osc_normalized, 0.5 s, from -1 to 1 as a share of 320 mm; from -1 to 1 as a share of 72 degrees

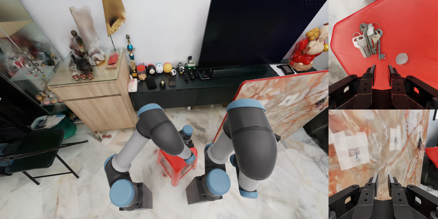R 255 -624 460, 69 -69 -21, -71 -71 0, 18. L 348 -168 62, 0 0 -100, -7 100 0, 22. Camera -91 23 1173, 62 -4 -79, -9 -100 -3

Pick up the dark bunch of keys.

[-0.001, -0.002, 0.000, 0.000, 0.000, 0.000, 0.58, -0.013, 0.001, -0.041, 0.000, 0.000, 0.021, 0.48]
